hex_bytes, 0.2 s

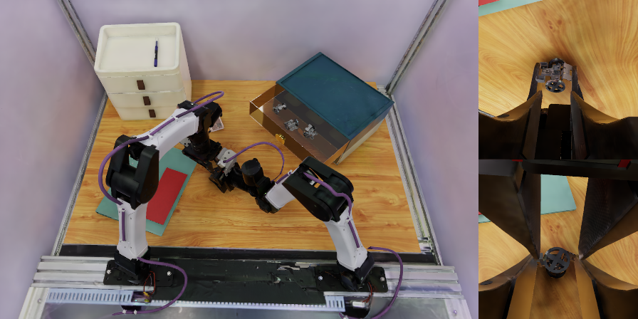R -90 930 493, -82 24 51, 52 -6 85, 45. L -96 892 500, 0 100 0, 53 0 85, 32. Camera 957, -1 86 51, 100 1 0

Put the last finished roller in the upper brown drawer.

84B8157D080080080088D8787B47BB80A7FE7FFA4A
